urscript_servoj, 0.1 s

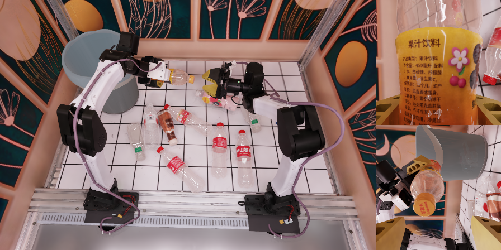R joints 16 108 63 37 -64 81, 414 -45 223, 20 98 -6, 4 -7 -100, 65. L joints -11 107 101 -49 31 87, 446 127 223, 37 -59 -71, -83 14 -55, 55. Camera -154 1 903, 48 2 -87, 3 -100 -1
servoj([0.2713, 1.8806, 1.1077, 0.6518, -1.1212, 1.4083]) # right
rq_move(84) # right
servoj([-0.1962, 1.8745, 1.7687, -0.8524, 0.5354, 1.5238]) # left
rq_move(112) # left

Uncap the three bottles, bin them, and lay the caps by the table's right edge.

servoj([0.3248, 1.8752, 1.1469, 0.6349, -1.0358, 1.4194]) # right
rq_move(118) # left
